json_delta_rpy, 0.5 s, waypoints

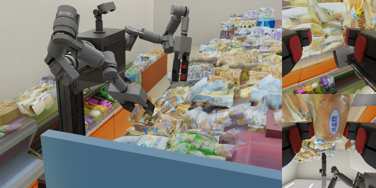R 284 -93 169, 5 74 -67, -100 6 -1, 76. L 370 410 206, 0 -26 -97, -26 -93 25, 106. Camera 853 -1681 880, -32 88 -34, 94 34 0

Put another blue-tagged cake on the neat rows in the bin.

{"right": {"position": {"x": -8.2, "y": -125.4, "z": -27.8}, "rotation": {"roll": 7.8, "pitch": -4.4, "yaw": -2.4}, "grip": 0.71}, "left": {"position": {"x": 0.0, "y": 0.1, "z": -0.1}}}
